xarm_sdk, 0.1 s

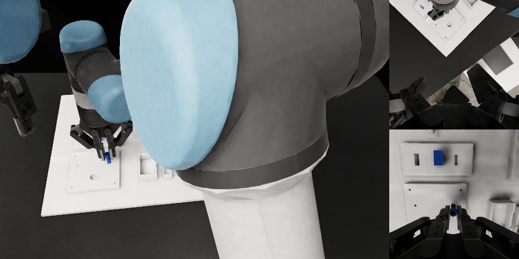R 473 156 53, 0 0 -100, 7 -100 0, 11. L 330 251 295, -1 2 -100, -68 -73 -1, 85. Camera -119 4 697, 71 -5 -70, -6 -100 1
right.set_servo_cartesian([473.1, 155.9, 53.0, -179.9, 0.1, 4.2])
right.set_gripper_position(112)
left.set_servo_cartesian([330.2, 251.5, 294.9, -179.5, 1.0, -43.2])
left.set_gripper_position(849)

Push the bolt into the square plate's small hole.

right.set_servo_cartesian([473.0, 155.8, 49.6, -179.9, 0.3, 4.2])
right.set_gripper_position(0)
